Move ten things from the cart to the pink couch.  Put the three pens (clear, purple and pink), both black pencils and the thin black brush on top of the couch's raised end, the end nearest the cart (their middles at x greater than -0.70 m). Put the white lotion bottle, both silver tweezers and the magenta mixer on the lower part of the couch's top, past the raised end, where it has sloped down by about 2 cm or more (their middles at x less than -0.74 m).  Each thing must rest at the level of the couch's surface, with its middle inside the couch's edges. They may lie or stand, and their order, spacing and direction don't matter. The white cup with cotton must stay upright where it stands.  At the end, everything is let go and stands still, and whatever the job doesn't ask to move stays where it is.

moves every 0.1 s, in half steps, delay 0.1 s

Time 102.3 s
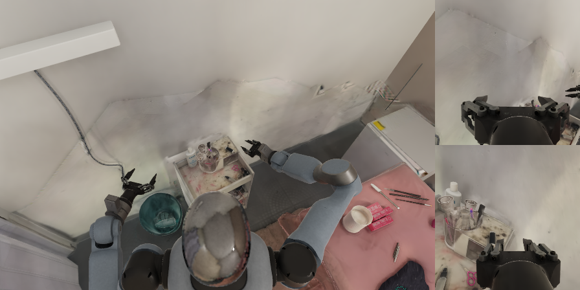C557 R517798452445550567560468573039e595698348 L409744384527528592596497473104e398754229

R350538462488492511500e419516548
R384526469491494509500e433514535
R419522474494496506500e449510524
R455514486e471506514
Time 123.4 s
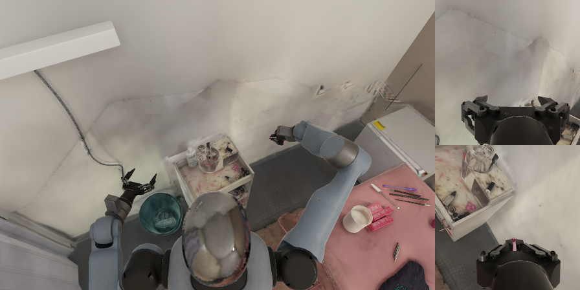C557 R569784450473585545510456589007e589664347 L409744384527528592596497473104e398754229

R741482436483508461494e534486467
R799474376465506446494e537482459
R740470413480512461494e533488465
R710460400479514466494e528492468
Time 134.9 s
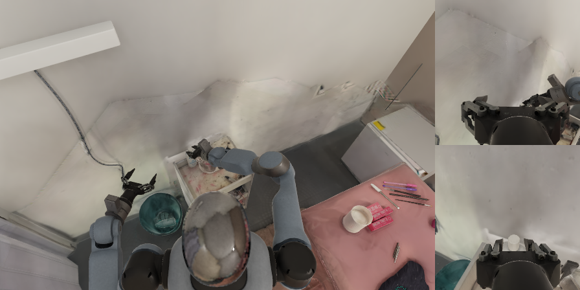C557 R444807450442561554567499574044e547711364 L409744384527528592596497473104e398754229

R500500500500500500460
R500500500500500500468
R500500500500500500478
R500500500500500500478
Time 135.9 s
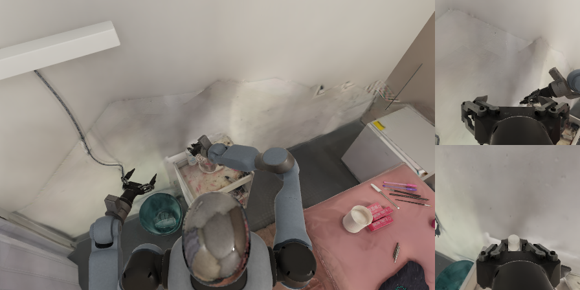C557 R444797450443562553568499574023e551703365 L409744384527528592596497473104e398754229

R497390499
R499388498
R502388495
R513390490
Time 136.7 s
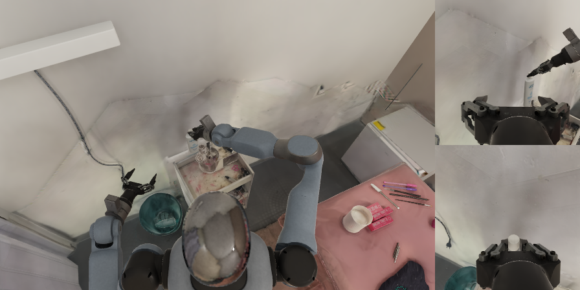C557 R452758448443562553567499574023e567682362 L409744384527528592596497473104e398754229

R566416495
R568418494
R568418494
R537446497
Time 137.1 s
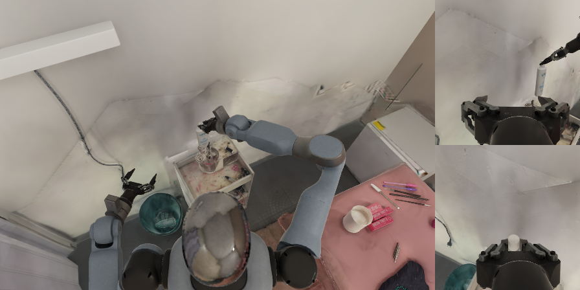C557 R467744447443562553567499574023e579674356 L409744384527528592596497473104e398754229

R507474501e507482492
R493494495e496488500
R495492498
R497492499
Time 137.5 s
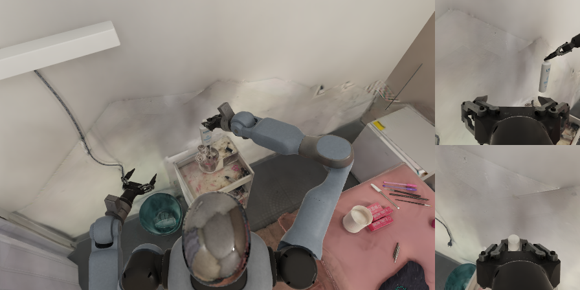C557 R470740447442562553567499574023e583670353 L409744384527528592596497473104e398754229

R497492499
R498492501
R499494503
hold
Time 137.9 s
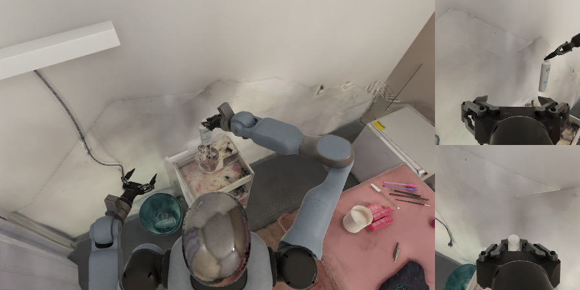C557 R469739446442562553567499574023e583670353 L409744384527528592596497473104e398754229

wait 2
R505500502e502498499
R520502507504500495490e504490495
R545508514508498486490e508480489
R567514517510494481490e512472484
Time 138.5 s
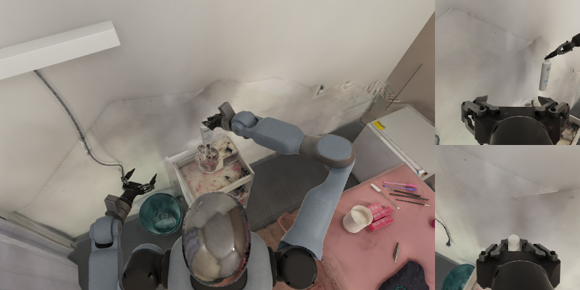C557 R472739448443562555567496574023e583668352 L409744384527528592596497473104e398754229

R590516521513492474490e517464477
R615520525516492471490e520458470
R639520523515492466490e523454464
R662524515511492459490e527450458
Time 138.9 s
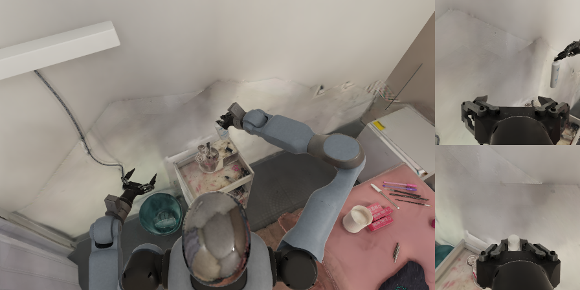C557 R491742452451566557558476577023e587661347 L409744384527528592596497473104e398754229

R685526506509490454490e526448453
R708526495505490451490e529448445
R732528480499492450490e530450439
R752526459494494448490e532452434
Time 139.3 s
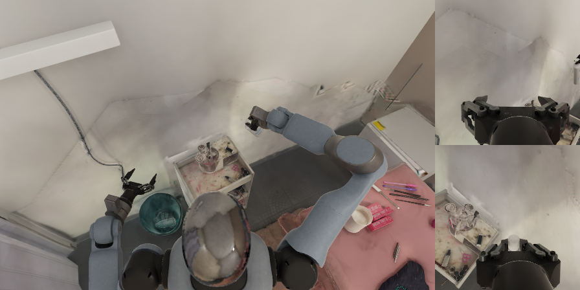C557 R530747452470576558539455580023e592651337 L409744384527528592596497473104e398754229

R766524435487498448490e532456430
R775524410481500449490e531460428
R777520384474502450490e530466426
R775518357469506453490e530474423
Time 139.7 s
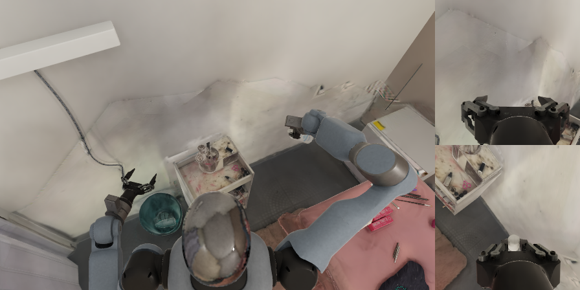C557 R584753436500588548518453587023e599642323 L409744384527528592596497473104e398754229

R762514334465510458490e529480424
R747512311461512462490e528486427
R724508299460512465490e527490430
R698504293457514469490e525496433
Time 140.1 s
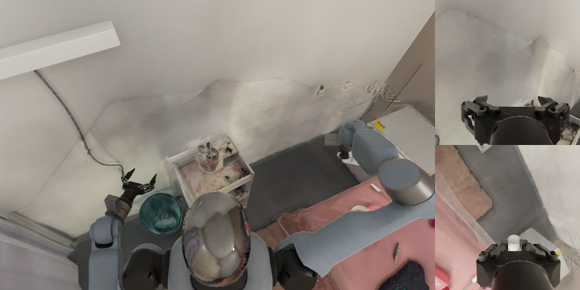C557 R637755401530593522511474596023e605638308 L409744384527528592596497473104e398754229

R666502292459514475490e523502439
R640498300460514479490e519504444
R616498311462514482490e518506451
R591496332465512487490e516508459
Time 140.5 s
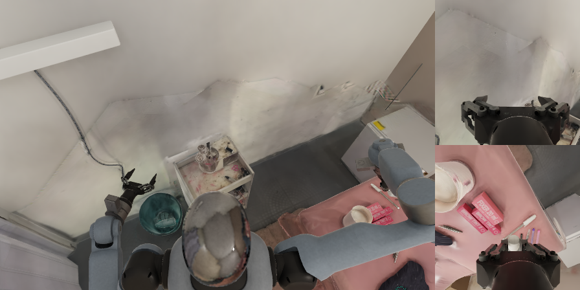C557 R671755359548588491517501599023e609638296 L409744384527528592596497473104e398754229

R570494355469510490490e513508465
R553494386476508490490e509506472
R536494418483506494490e507504480
R518498451489504497490e505502488
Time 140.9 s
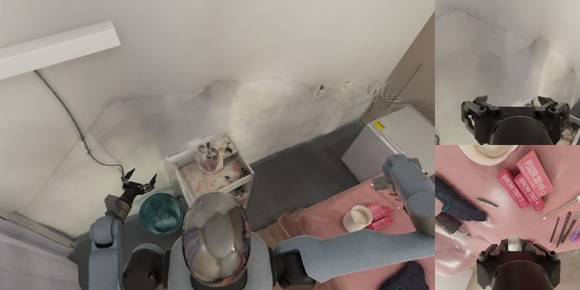C557 R684754332552580471523519595023e612640289 L409744384527528592596497473104e398754229

R509498479e502500495
R505498493
R504498495
R504498495
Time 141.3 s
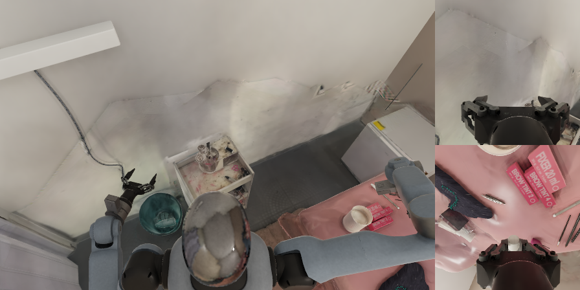C557 R685754328553579468524522595023e612640288 L409744384527528592596497473104e398754229

R504498495
R503500496
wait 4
R506522494502500503490
R509544492502502508490
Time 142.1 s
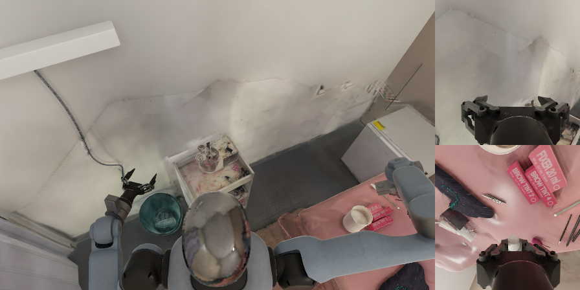C557 R686755328553579468525522594023e613641288 L409744384527528592596497473104e398754229

R512564489502502512490
R515568489505502513490
R511544491502502508490
R509544492502504508490
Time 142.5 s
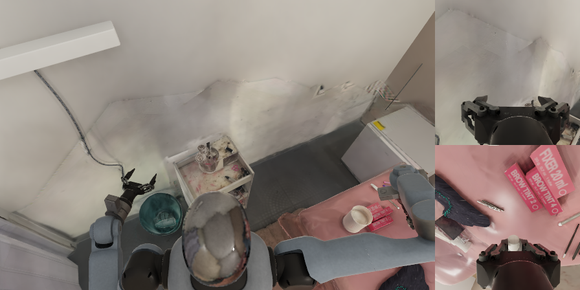C557 R688766325546583469524522595023e617648288 L409744384527528592596497473104e398754229

R510552497503502510490
R509556492503502510490
R508530498503502505490
R505522502
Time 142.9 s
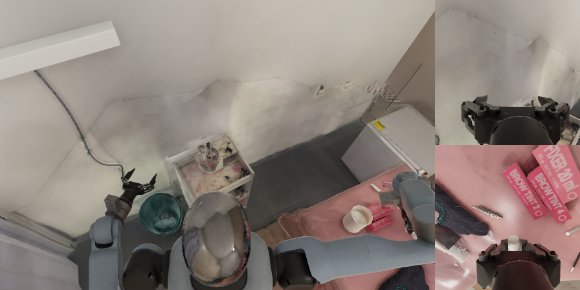C557 R690776323540586469524522594023e621655288 L409744384527528592596497473104e398754229

R502526503
R498530501502500503490
R501522502
R502516503
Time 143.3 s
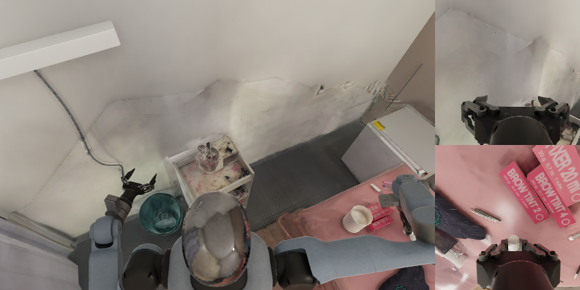C557 R691781323539587470525522594023e622658288 L409744384527528592596497473104e398754229

R500516504
R500516504
R501516502
R501516502501500502490
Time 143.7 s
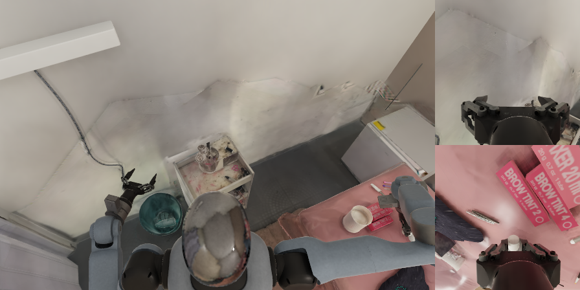C557 R691784323539587470525522594023e623661288 L409744384527528592596497473104e398754229

R499508503
R499502503
hold
R497500504
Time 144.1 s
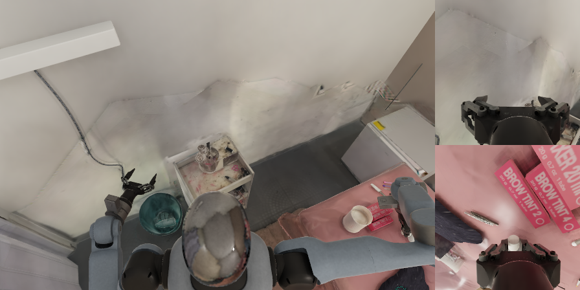C557 R691785323539587470525522594023e624662288 L409744384527528592596497473104e398754229

R497500504
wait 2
R499500503501500502518
R499500503501500502518
R500500500500500500515
R500502500500500500505
hold
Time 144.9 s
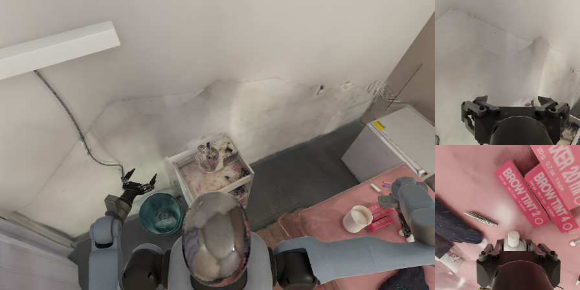C557 R691785324538587470524522595039e624662288 L409744384527528592596497473104e398754229

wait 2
R491482505
R482460513
R478438522
R477430520
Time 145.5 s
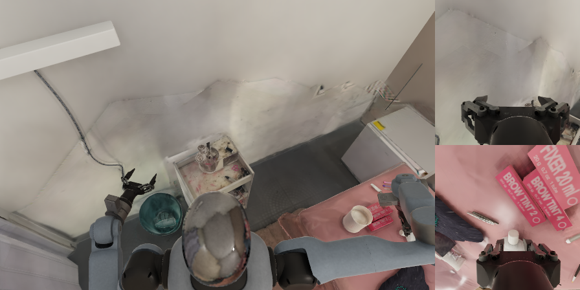C557 R689780325538587470525522594040e622658288 L409744384527528592596497473104e398754229

R478422517
R479416516
R481414515
R482416517
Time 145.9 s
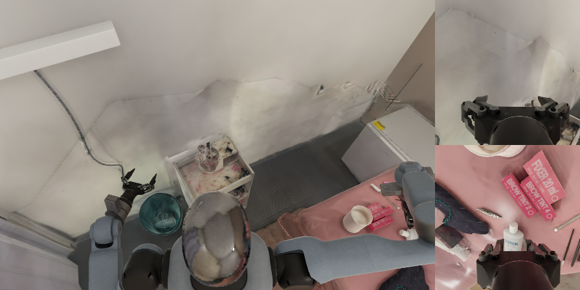C557 R685764329538587470525522594040e618649287 L409744384527528592596497473104e398754229

R488450511
R497484506
R496504497
R496502497
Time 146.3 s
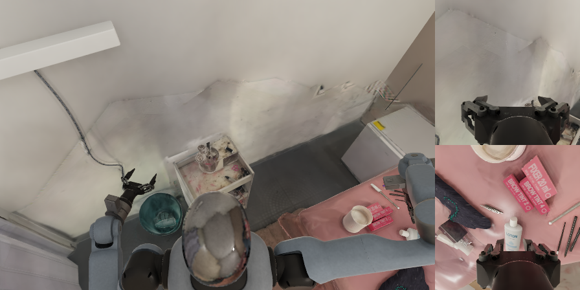C557 R683755331539587470524521595040e615644286 L409744384527528592596497473104e398754229

R496502497
R497502499
hold
hold
hold
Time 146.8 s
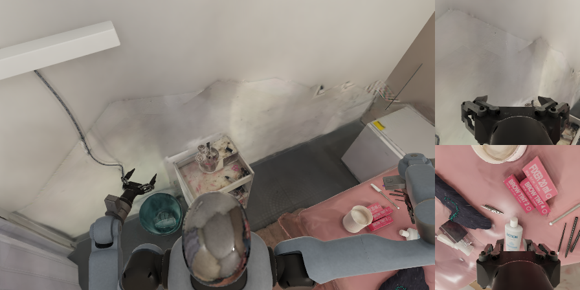C557 R683755330538587470524522595040e615644286 L409744384527528592596497473104e398754229

hold
hold
hold
hold
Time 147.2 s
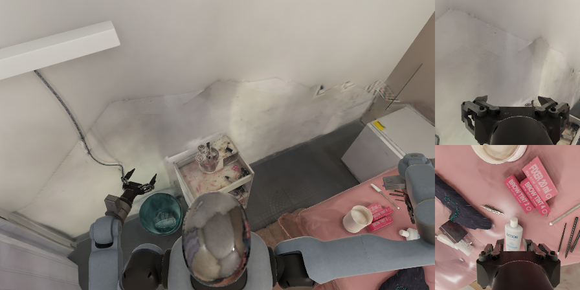C557 R683755330538587470524522595040e615644286 L409744384527528592596497473104e398754229

hold
hold
hold
hold
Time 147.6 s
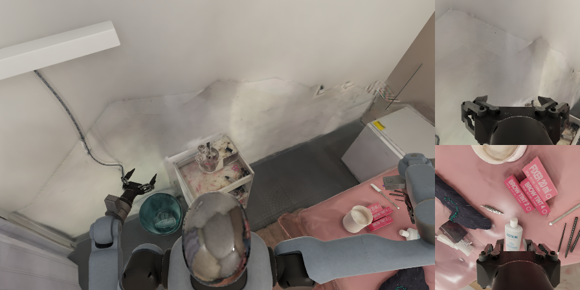C557 R683755330538587470524522595040e615644286 L409744384527528592596497473104e398754229

hold
hold
hold
hold
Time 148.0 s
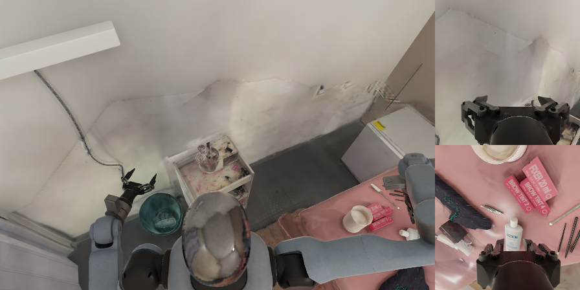C557 R683755330538587470524522595040e615644286 L409744384527528592596497473104e398754229

done
